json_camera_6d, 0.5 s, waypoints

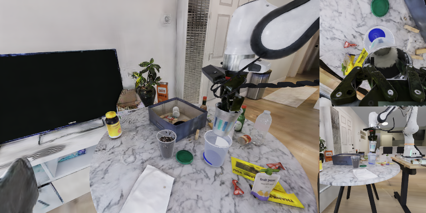R 266 21 523, 4 88 47, 5 -47 88, 53. Camera 529, -3 -89 -45
{"arm": {"position": [0.266, 0.021, 0.523], "rotation": [-0.998, 0.016, 0.065, 0.050, -0.467, 0.883], "gripper": 0.053}}

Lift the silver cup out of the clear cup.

{"arm": {"position": [0.334, 0.002, 0.520], "rotation": [-0.933, 0.185, -0.308, -0.358, -0.411, 0.838], "gripper": 0.054}}
